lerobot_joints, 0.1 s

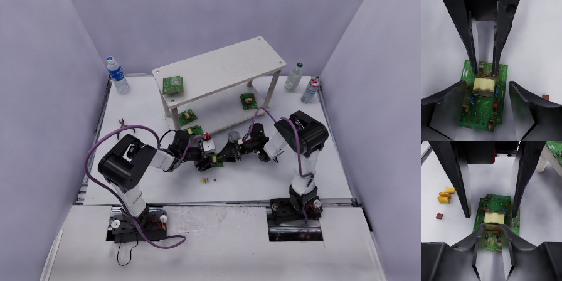R joints 25 113 29 57 -68 -25, 234 -29 37, -8 98 -18, 100 9 0, 18. L joints -38 100 31 36 43 24, 229 1 42, 8 -91 -40, -100 -9 -1, 54. Camera -204 70 941, 50 -7 -86, -10 -99 1
{"right_j1.pos": 25.0, "right_j2.pos": 113.0, "right_j3.pos": 28.9, "right_j4.pos": 57.2, "right_j5.pos": -67.8, "right_j6.pos": -25.0, "right_grip.pos": 21, "left_j1.pos": -38.1, "left_j2.pos": 100.2, "left_j3.pos": 30.9, "left_j4.pos": 36.3, "left_j5.pos": 43.1, "left_j6.pos": 24.0, "left_grip.pos": 61}

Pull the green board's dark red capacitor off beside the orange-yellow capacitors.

{"right_j1.pos": 25.3, "right_j2.pos": 112.8, "right_j3.pos": 29.3, "right_j4.pos": 54.9, "right_j5.pos": -68.0, "right_j6.pos": -25.7, "right_grip.pos": 20, "left_j1.pos": -38.2, "left_j2.pos": 99.8, "left_j3.pos": 30.0, "left_j4.pos": 35.0, "left_j5.pos": 43.1, "left_j6.pos": 24.0, "left_grip.pos": 62}
